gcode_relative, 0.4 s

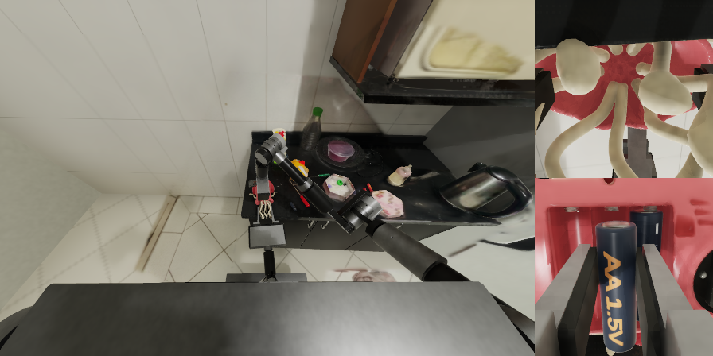R 548 23 80, 26 4 -96, 96 8 27, 12. L 471 8 24, 99 9 7, -9 100 0, 52. Base. Head 0 52. Camera 146 1 665, 63 -1 -78, 0 -100 0

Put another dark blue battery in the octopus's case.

T1 G91 G1 X-0.5 Y0.3 Z-5.7 A0.0 B0.0 C0.0 S0.0
T2 G91 G1 X0.0 Y0.0 Z0.0 A0.0 B0.0 C0.0 S11.2
